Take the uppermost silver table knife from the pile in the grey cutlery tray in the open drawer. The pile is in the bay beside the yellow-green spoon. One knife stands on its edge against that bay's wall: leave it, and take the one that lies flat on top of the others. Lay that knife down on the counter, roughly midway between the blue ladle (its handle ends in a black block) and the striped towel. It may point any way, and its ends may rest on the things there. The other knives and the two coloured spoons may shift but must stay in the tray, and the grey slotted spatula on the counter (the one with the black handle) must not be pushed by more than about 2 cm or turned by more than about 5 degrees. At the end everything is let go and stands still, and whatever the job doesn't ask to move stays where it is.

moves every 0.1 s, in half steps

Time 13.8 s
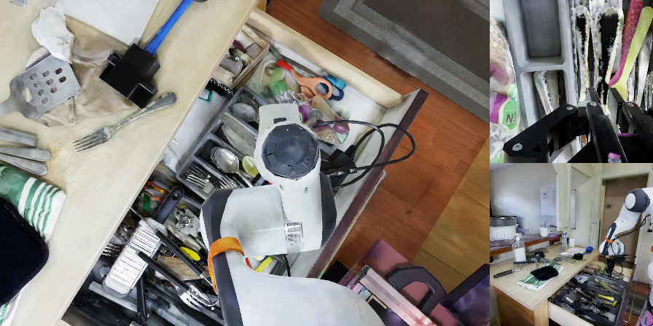C588 R514712252502600497434500425016e524562175

R505490477497504495490
R503488482
R500486488
R499488494
R500492498
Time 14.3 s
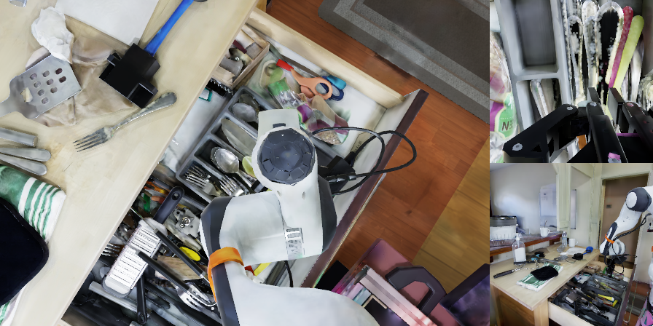C588 R514711249504600496433500426016e524561174

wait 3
R500504502
R500504502
R500504502
R500504502
R500504502
R500504502
R500504502
R500504502
R500504502
R500504502
R499502504
R499502504
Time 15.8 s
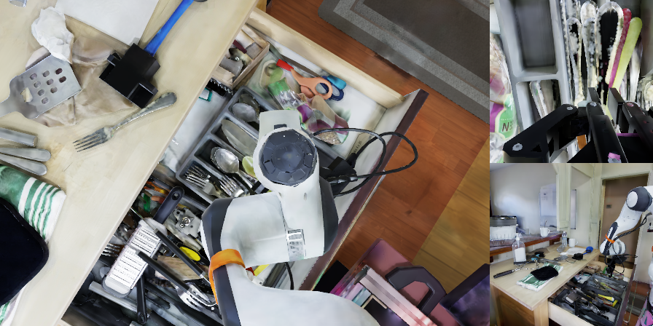C588 R515711249504600496433500426016e525560172

R499500504
R499500504
R499500506
R495458505502486502490
R492416503502472502490
R490376499499458506490
R487344492499452508490
R486328488499448510490
